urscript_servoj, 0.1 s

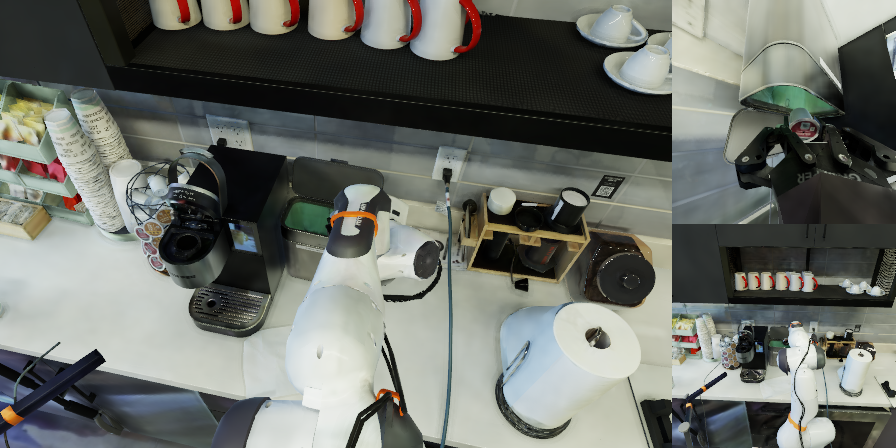R joints 19 21 -14 -102 88 145 -107, 768 159 244, 61 60 -52, -71 71 -1, 49. Camera 94 3 1029, 63 16 -76, 25 -97 1
servoj([0.3306, 0.3654, -0.2464, -1.7887, 1.5310, 2.5224, -1.8659])
rq_move(112)

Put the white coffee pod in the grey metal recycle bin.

servoj([0.3290, 0.3721, -0.2462, -1.7670, 1.5461, 2.5306, -1.8474])
rq_move(227)
